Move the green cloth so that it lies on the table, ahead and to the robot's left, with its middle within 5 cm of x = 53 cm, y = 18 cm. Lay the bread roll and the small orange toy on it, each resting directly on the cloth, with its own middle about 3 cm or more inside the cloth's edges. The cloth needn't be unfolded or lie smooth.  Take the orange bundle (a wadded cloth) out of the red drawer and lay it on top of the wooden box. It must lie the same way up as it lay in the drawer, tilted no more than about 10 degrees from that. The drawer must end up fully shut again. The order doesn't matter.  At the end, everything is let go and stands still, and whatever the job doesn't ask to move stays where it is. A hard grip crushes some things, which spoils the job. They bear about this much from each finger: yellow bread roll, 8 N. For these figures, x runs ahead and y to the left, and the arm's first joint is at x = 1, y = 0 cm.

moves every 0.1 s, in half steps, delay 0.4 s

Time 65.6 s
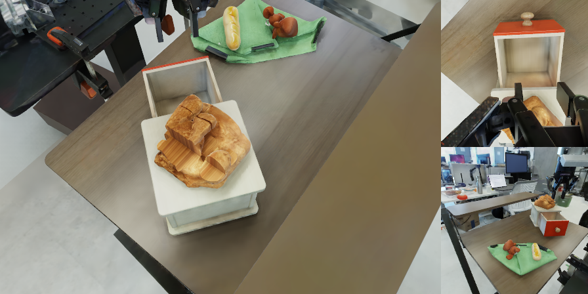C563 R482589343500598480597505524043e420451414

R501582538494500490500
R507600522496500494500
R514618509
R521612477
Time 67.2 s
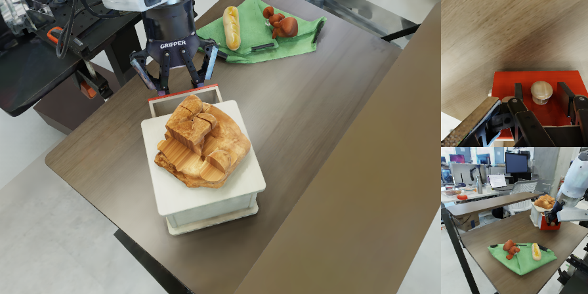C563 R483624330509590457597503526043e458482415

R515502477498508492500
R513502482500512492500
R511502484502516494500
R508502490504514494500
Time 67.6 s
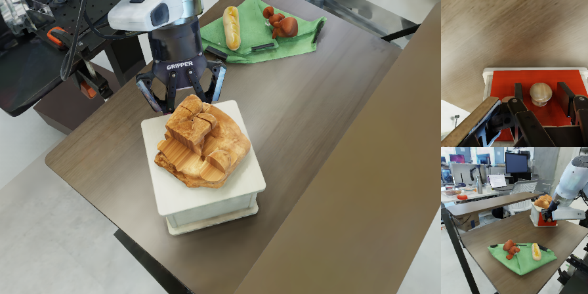C563 R486624322509587451597504525043e462488414

R506502494504512494500
R502500500504510494500
R500498502504510494500
R500498504504510494500
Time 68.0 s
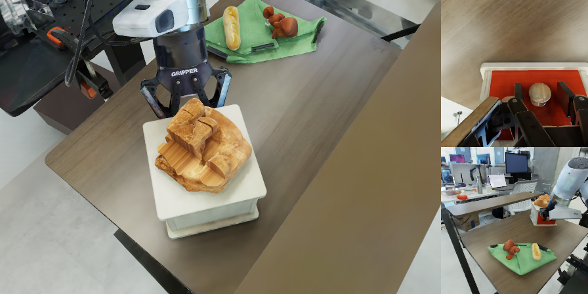C563 R488625319508586450597504523043e462489413

R500498504504510494500
R500496506504506494500
R500494506504504496500
R498494504
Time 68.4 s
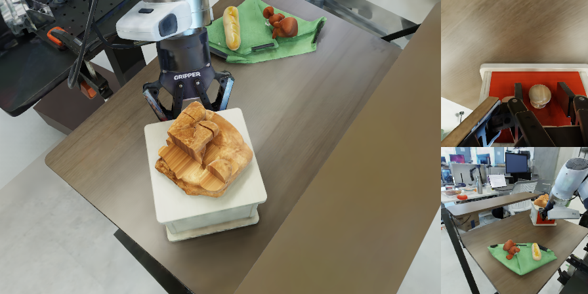C563 R488625318508586450598503521043e462489412

R498494504
R498496504
R496498506
R494500506
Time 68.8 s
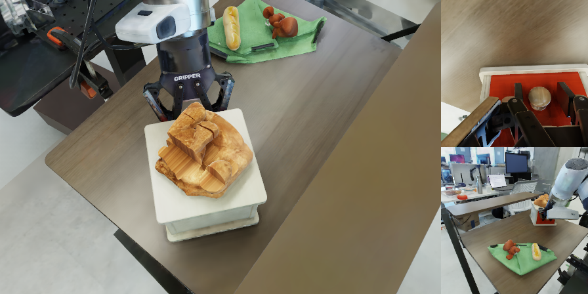C563 R489625318509587451598500518043e461489411

R494502506
R494502506
R496502504
hold
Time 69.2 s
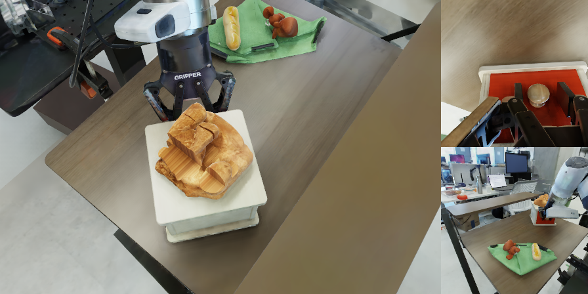C563 R489624318509587451599499517043e460488410

hold
hold
hold
R499486522500500500540
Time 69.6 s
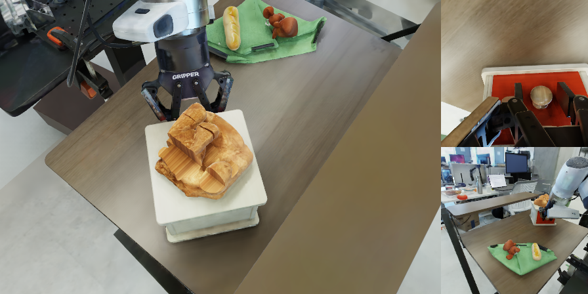C563 R488625319508587451598500518043e460487410

R494472542500500500540
R487440566498500500540
R481410581498502498533
R479384583500502498524
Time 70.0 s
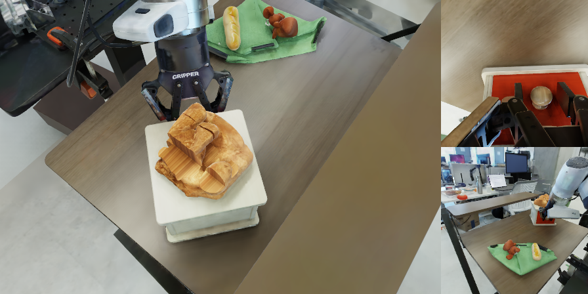C563 R488625319508587451598501518046e460486412

R479370579500502496514
R476374565502504498505
R476382555
R480404543
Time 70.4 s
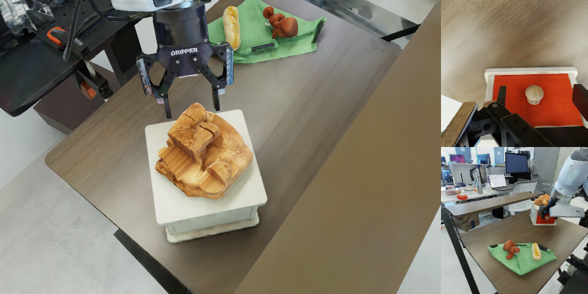C563 R487616328509586450598501520084e457479420

R485422533
R491448520
R496468508
R498480496
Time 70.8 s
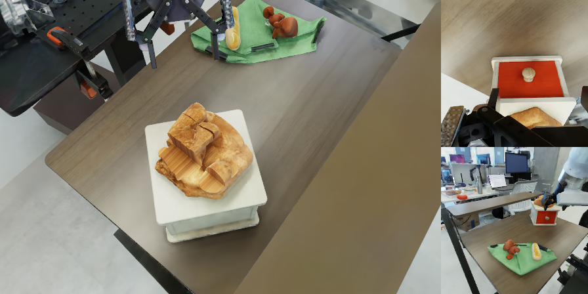C563 R485600337508586450598501519089e448465430

R500484488
R503484484
R507482484
R507484486
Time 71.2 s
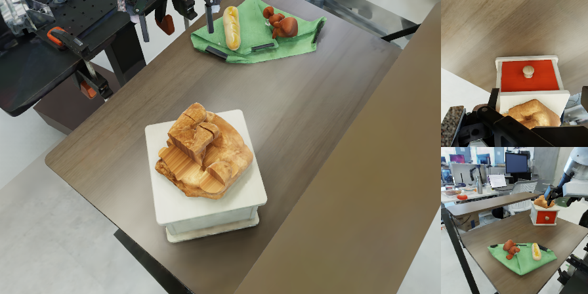C563 R483595341508587452598501518089e440458432

R508488488
R508492492
R506496494
R504498496
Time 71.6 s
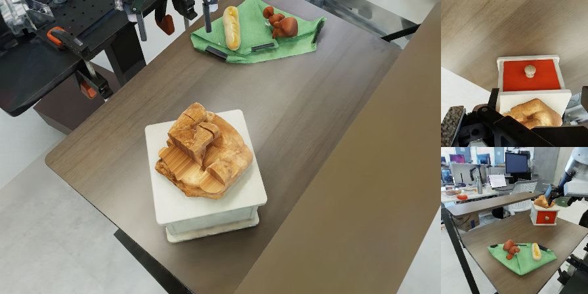C563 R483594341508587452598500518089e440458432

hold
hold
hold
hold
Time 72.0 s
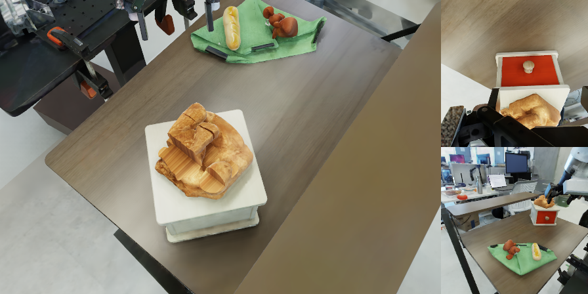C563 R484593340509587451598500518089e439457432

hold
hold
hold
hold
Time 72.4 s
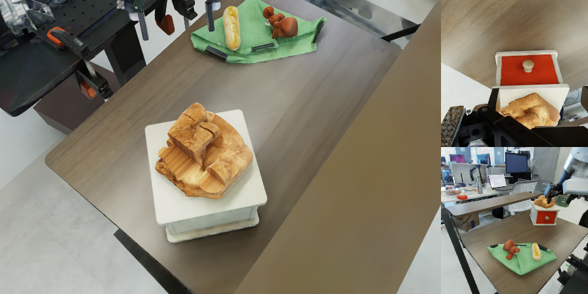C563 R484593340509587451598501518089e439457432

hold
hold
hold
hold
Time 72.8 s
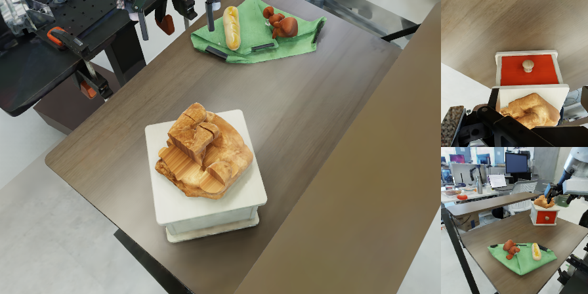C563 R484593340509587451598501518089e439457432

hold
hold
hold
hold
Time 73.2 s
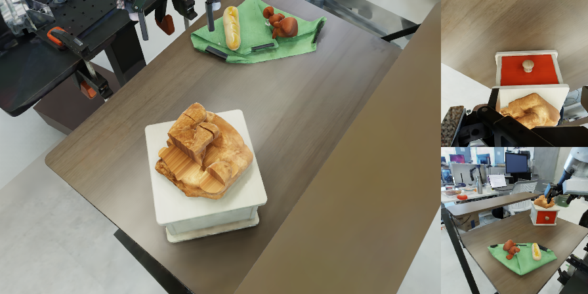C563 R484593340509587451598501518089e439457432

done
